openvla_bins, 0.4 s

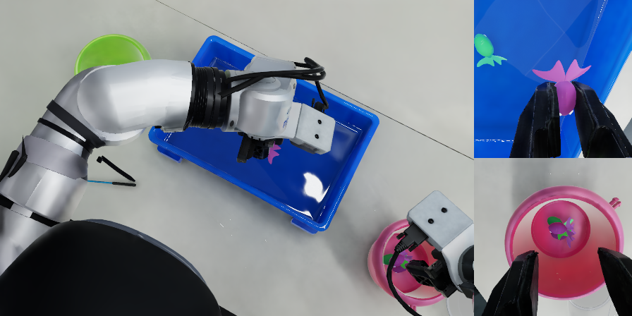R 246 128 605, -16 9 98, 80 -58 18, 47. L 33 -14 659, 1 39 92, -26 89 -38, 15. Camera 744, 0 -24 -97

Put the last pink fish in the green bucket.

128 128 128 128 128 128 151 128 128 128 128 128 128 31
